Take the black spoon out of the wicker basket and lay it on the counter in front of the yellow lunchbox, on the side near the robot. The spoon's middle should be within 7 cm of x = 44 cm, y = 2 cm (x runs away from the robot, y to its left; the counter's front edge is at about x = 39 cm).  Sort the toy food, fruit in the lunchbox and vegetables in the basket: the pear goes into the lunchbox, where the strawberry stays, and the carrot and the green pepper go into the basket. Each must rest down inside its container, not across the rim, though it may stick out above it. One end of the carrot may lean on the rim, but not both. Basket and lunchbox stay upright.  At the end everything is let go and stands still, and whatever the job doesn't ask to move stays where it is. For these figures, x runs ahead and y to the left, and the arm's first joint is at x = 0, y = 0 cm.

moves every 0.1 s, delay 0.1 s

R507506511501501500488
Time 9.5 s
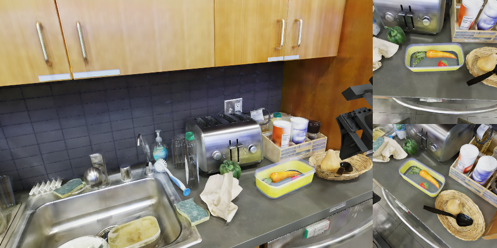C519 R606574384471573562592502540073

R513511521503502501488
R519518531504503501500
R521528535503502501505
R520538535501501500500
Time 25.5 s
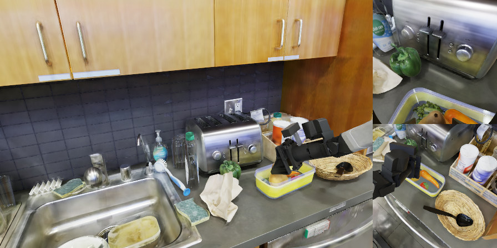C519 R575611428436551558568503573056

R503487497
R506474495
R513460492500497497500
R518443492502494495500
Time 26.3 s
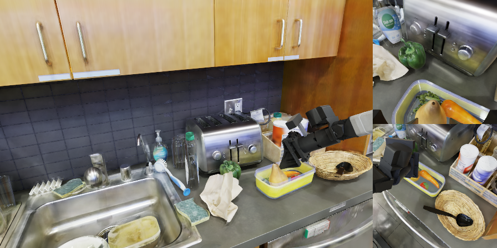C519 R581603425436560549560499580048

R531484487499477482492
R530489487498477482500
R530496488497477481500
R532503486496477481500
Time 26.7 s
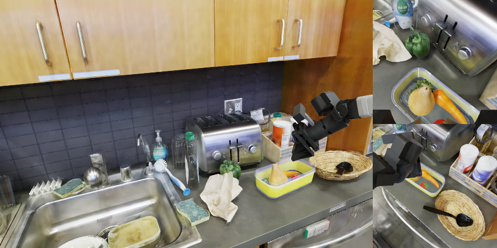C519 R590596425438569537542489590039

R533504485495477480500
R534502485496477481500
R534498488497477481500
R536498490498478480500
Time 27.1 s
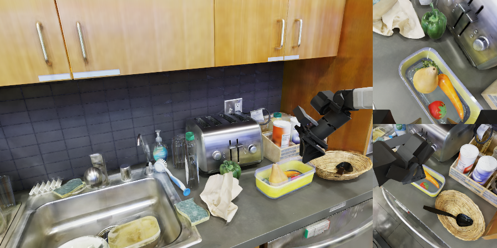C519 R598598422445582519515488598039

R539499492498479478500
R541500492498479477500
R543501493499479476500
R545501494499479476500
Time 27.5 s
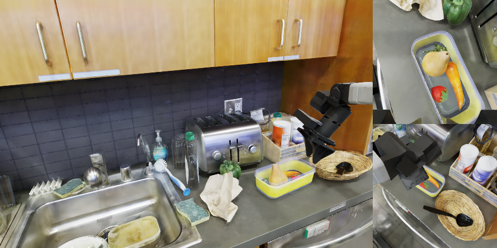C519 R605598421456589508495488599039

R546501496500480476500
R546501499500480476500
R547501502501480475500
R545501505502481476500
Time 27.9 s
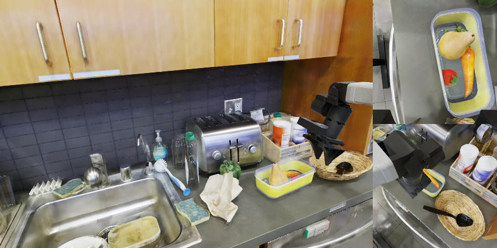C519 R615601420472596499473493596039

R537499505502486481500
R533497506503488483500
R530497508503490485500
R528497508503491486500
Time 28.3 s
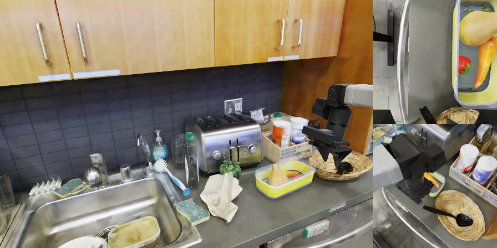C519 R623602420488599496458498591039

R526498507502492487500
R523499506502494489500
R522500505502495490500
R522501505501495490500
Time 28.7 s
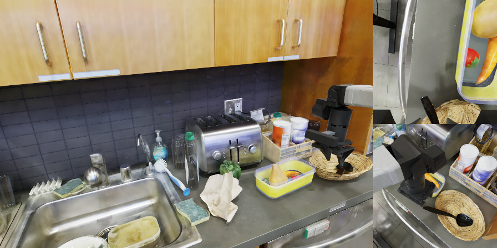C519 R627603421496600497451501587039

R522501506502496490500
R520499507503496491500
R517499506503498493500
R514497507503499494500
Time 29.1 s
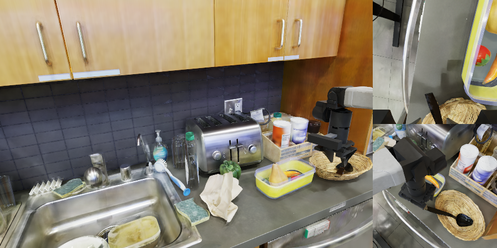C519 R629604421502600495447505584039

R512494510505500496500
R511494510505500496500
R511494510505500497500
R509494509505500497500
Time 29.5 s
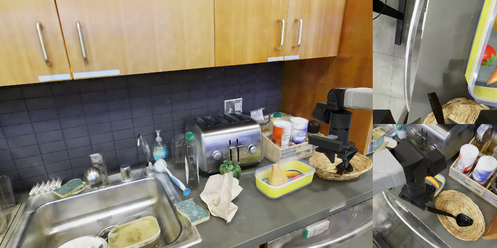C519 R631604421505600495446507584039

R506495508504500498500
R502495505
R499496503
R498496502
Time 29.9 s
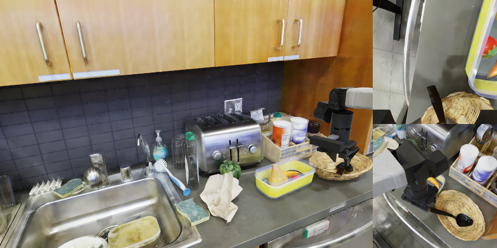C519 R633604423507600498446506584039

R498496501
R498496501
R498496501
R498496501
R498497501
R499497500
R499498499
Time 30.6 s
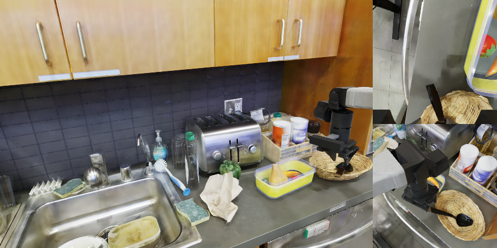C519 R633604423507600499446505584039

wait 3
R499507498498499501500
R497515497495498501500
R495527495492496501500
R494539493488495501500
R494545491487495501500
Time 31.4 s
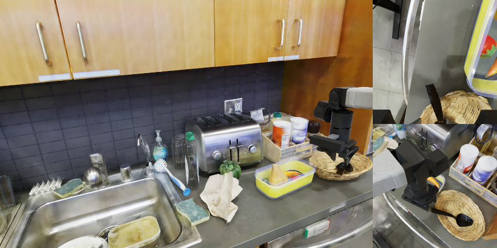C519 R633604423507600498445506583039

R494546490486496501500
R495534490489497501500
R496524491492498501500
R496517492493499502500
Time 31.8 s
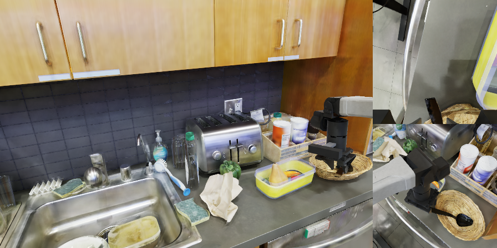C519 R633612423508599491442512581039

R496516492494499502500
R496516492494499502492
R496516492494500502492
R496515492494500501483
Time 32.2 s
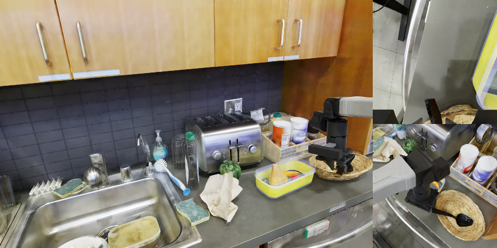C519 R633613423508599491442512580031

R497513492494500501483
R498508494496500500484
R499502496498500500494
R499499497499500500493
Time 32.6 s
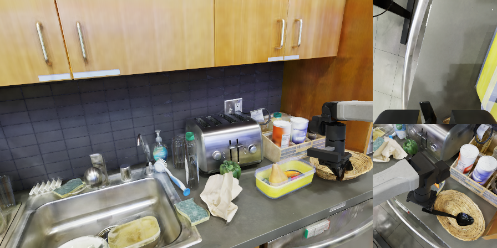C519 R632617422507599487442514580004

R499499498
R499499498
R499499498
R500493499503500500500
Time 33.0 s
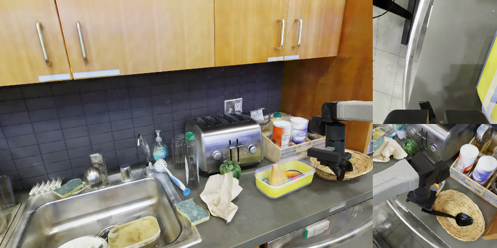C519 R632617421507599486441515580000

R500488499506500500500
R501472499512500501500
R501450507521500502500
R500430515525500502500
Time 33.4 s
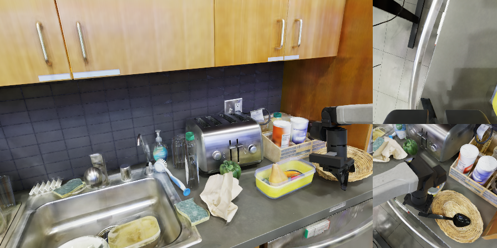C519 R632619415508598481441520578000

R500423520525500502500
R500436518520500501500
R501449514515501500500
R502463508510501500500
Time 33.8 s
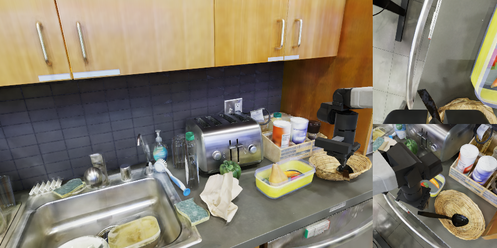C519 R632602418505600498441504580000

R503470505508501500500
R503474504507501500500
R504475504508501499500
R504474505508501499500
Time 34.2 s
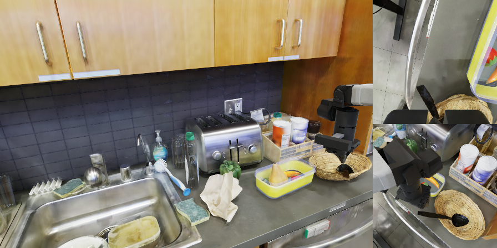C519 R632601418505600498441504580000

R504475505508501499500
R503477505507501500500
R503482505506501500500
R503490504504501499500
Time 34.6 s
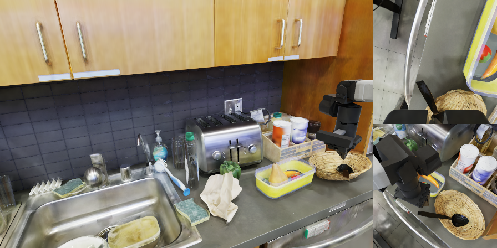C519 R631596419504600503441500580000

R503499501
R503504501
R503504501
R502504501
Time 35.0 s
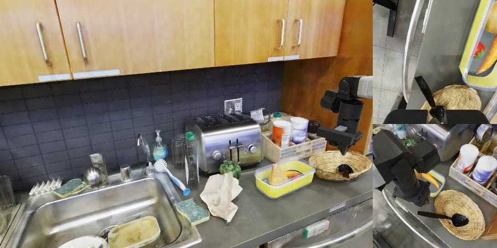C519 R632594419504600506441498580000

R501504501
R501504501
R501504501
R500505501
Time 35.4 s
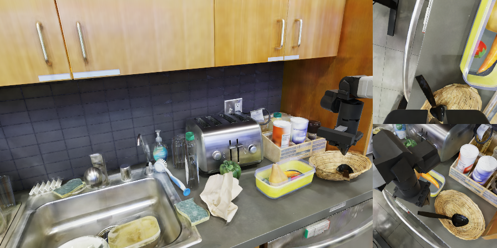C519 R632594419505600506441498581000

R499504501
R500504501
R502507499501503501540
R503510497502505502540
R505514494504508503531
R506507494508510504510
R504495500510508504500
